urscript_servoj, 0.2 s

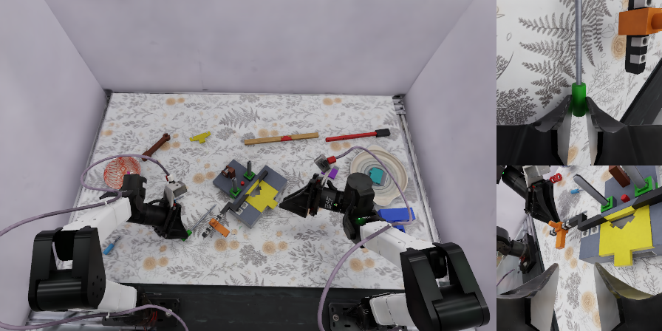R joints 12 89 30 41 -58 31, 285 -85 137, 32 93 -17, 62 -34 -71, 38. L joints 4 93 42 -38 47 34, 216 211 34, 7 -72 -69, -52 -61 59, 15. Camera -5 10 909, 46 2 -89, 2 -100 0
servoj([0.2138, 1.5572, 0.5189, 0.7140, -1.0043, 0.5377]) # right
rq_move(151) # right
servoj([0.0755, 1.6174, 0.7297, -0.6684, 0.8152, 0.5943]) # left
rq_move(215) # left

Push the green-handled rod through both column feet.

rq_move(152) # right
servoj([0.0195, 1.6699, 0.7351, -0.5500, 0.8793, 0.4367]) # left
rq_move(255) # left
